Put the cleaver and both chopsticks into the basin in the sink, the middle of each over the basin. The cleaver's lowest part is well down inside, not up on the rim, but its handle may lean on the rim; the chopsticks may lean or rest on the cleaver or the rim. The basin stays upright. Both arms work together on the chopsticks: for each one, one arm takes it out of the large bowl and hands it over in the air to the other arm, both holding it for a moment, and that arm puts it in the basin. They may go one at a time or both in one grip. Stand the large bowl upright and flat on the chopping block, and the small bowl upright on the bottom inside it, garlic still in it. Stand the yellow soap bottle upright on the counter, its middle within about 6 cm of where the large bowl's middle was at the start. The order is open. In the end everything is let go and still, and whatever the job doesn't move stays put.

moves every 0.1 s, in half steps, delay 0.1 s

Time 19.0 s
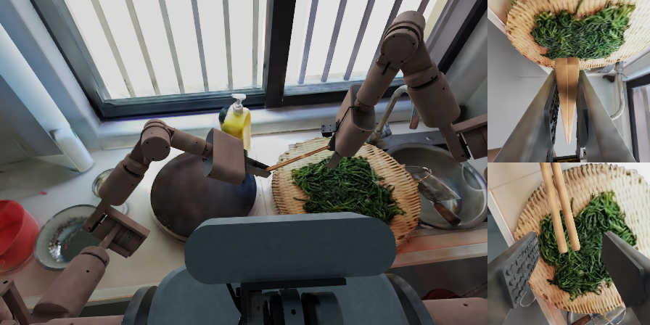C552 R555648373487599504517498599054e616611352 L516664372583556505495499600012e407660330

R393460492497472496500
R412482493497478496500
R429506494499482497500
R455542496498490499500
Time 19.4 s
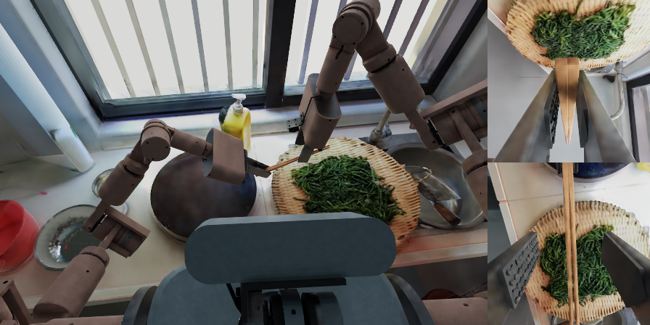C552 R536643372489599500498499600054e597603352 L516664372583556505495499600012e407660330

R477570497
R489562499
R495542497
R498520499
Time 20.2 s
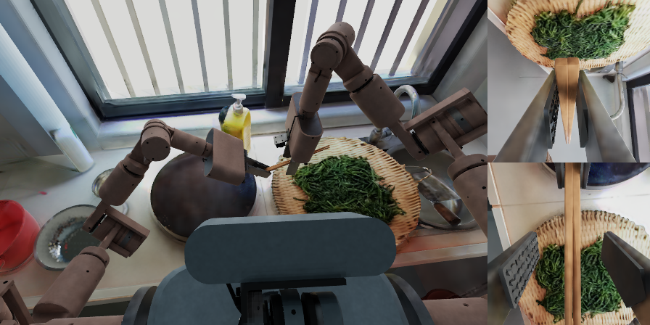C552 R530655372490599499495500600054e593610352 L516664372583556505495499600012e407660330

R500500500500500500460
R500500500500498500470
R500500500500500500481
R500500500500500500490
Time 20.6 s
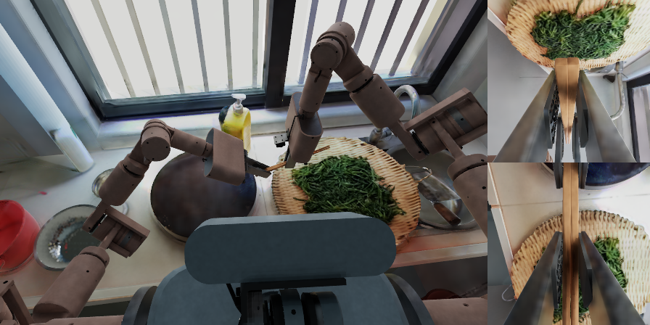C552 R530655372490599499495500600011e593610352 L516664372583556505495499600012e407660330

R500500500500500500490
R500500500500500500490
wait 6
L500500500500502500531
L500498500500502500531
L500498500500500500514
hold
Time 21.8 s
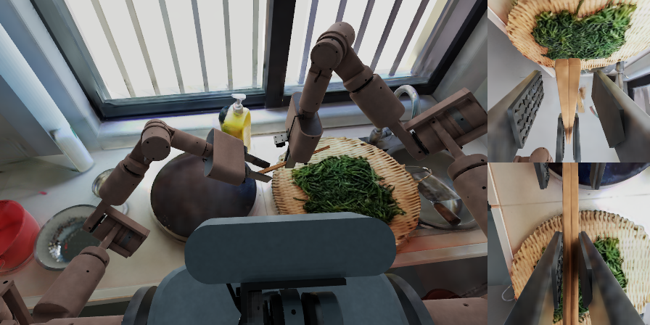C552 R530655372490599499495500600011e593610352 L516664371583556504495500600042e407660330

hold
hold
L489496499
L477490497
R513504500 L445480498
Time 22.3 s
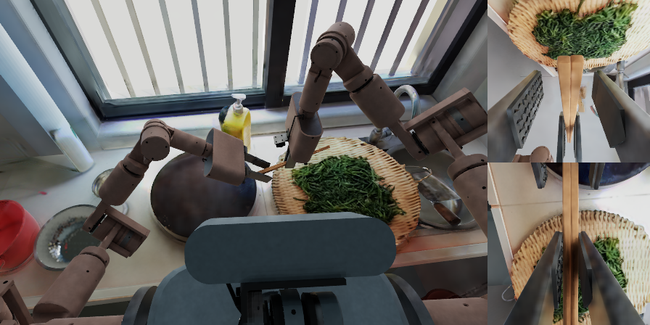C552 R530655372490599499495500600011e594610352 L515663371583555504496500600042e406660330

R529506501 L419474498
R561512503 L399482497505504509500
R587518505500504500490 L387490494507508517500
R611522506501510498490 L387504494508512524500e450468507
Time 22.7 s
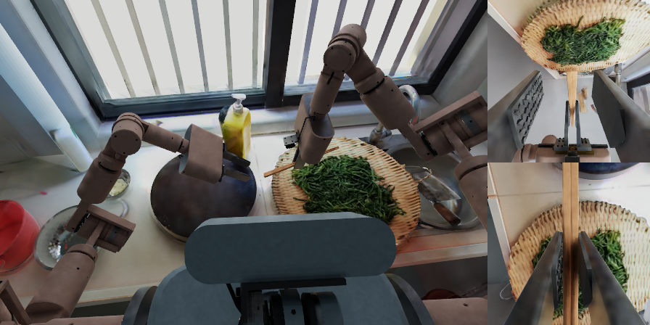C552 R539657372490599500495500600011e602613352 L498659369581559502499498600042e396657330

R625524504501512498490 L390518493513514529500e457466506
R630524504500514500490 L393522492512516530500
R630526504500516500490 L393524492509518531500
R631526502501516498490 L393524492507520530500
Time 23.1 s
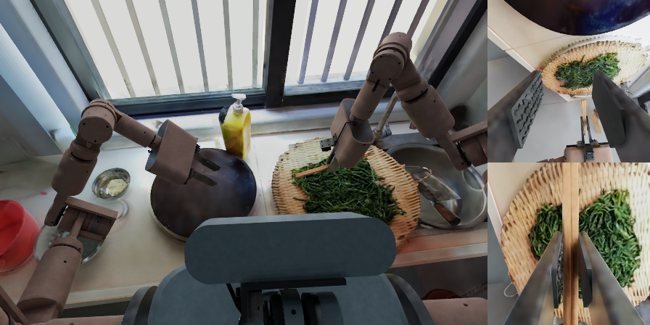C552 R564662373490600501503499600011e624619350 L475663367567574499512490599042e386650331

R632524503501516498490 L393524492507520530500
R632524503501518498490 L393524492507520530500
R630526504503520499490 L393524490506522529500
R626528506503522499490 L393524490503522530500
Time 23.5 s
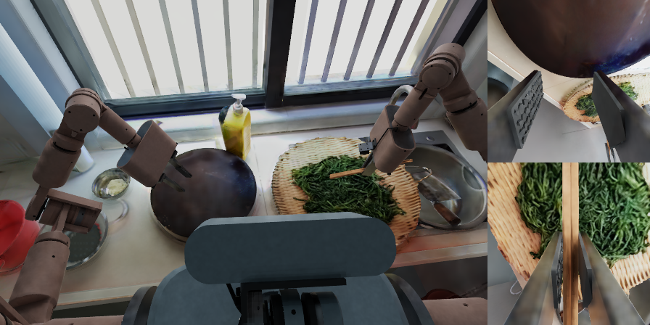C552 R591667373491600503515498599011e647624341 L452669365548588494532489594042e379643331

R625528508502526501490 L393524490503522530500
R624528510502532501490 L393524490501522530500
R619528512503536499490 L393524490499522529500
R613530515503540499490 L393524490499522529500
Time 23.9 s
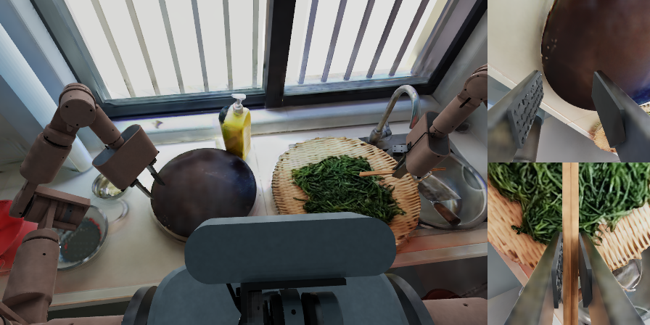C552 R616672375492599507534496594011e665626328 L430675363526596489550496586042e374638330

R607530519503542499490 L392524489497524530500
R599530520504546502490 L392526489495524529500
R594530522505548503490 L393524490495522529500
R591532524505550503490 L396524489493522528500e469484485
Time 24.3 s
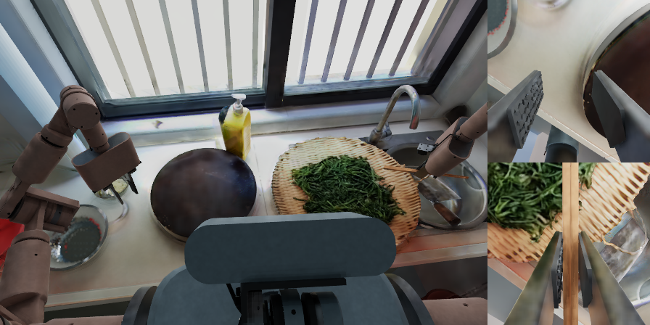C552 R637678380494599512563494578011e675626317 L407680361502599485566510575042e369636328

R585532526506552505490 L399526488491522527500e469484482
R583532525506552505490 L424536492492520525500
R586532524506550505490e514514471 L452546494491518522500
R583530525507550508490e512514475 L478540496493514514500
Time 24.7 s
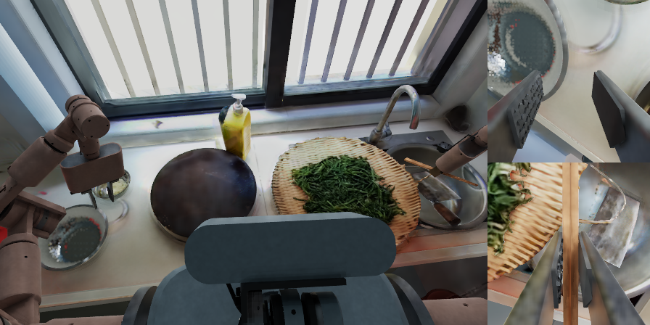C552 R655685386496598519588494548011e680627309 L388686359480596481573528562042e365634326

R582532524507552508490 L494530499496508509500
R573530523505546507490 L500516500
R564526520505538507490 L500504500
R543518512505526504490 Le494486499
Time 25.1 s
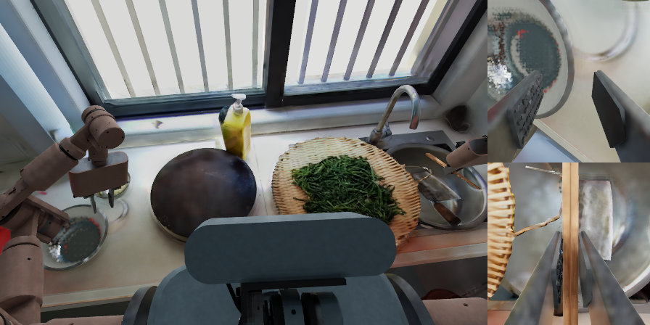C552 R671691392498597526599499513011e682629305 L386692359473594479575534557042e366636326

R528510507503516504490 Le494486499
R513504504501506503490
hold
hold
